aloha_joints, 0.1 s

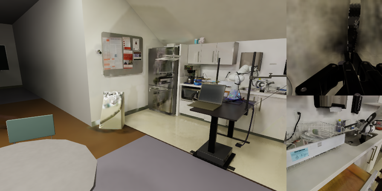R joints -22 50 -6 -97 11 147 -108, 583 -312 -132, 0 0 -100, -95 32 0, 12. Camera -3007 -694 587, 71 67 -23, 69 -73 0
[-0.388, 0.868, -0.109, -1.701, 0.184, 2.566, -1.877, 0.14]

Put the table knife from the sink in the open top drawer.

[-0.380, 0.825, -0.115, -1.726, 0.180, 2.547, -1.875, 0.00]
